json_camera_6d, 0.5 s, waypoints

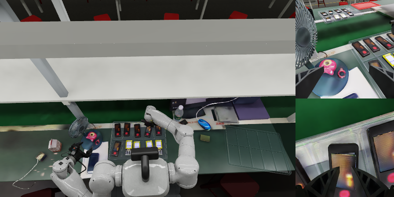R 14 258 1453, 0 55 83, 97 22 -14, 21. L -443 340 1182, 27 -32 91, 94 29 -17, 90. Camera 1391, 1 -56 -83
{"right": {"position": [0.014, 0.258, 1.453], "rotation": [0.259, -0.804, 0.536, 0.966, 0.217, -0.141], "gripper": 0.021}, "left": {"position": [-0.443, 0.340, 1.182], "rotation": [0.211, -0.900, -0.381, 0.941, 0.293, -0.171], "gripper": 0.090}}

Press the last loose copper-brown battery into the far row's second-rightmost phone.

{"right": {"position": [0.011, 0.264, 1.458], "rotation": [0.257, -0.804, 0.536, 0.966, 0.216, -0.139], "gripper": 0.020}, "left": {"position": [-0.443, 0.340, 1.182], "rotation": [0.211, -0.900, -0.381, 0.941, 0.293, -0.171], "gripper": 0.090}}
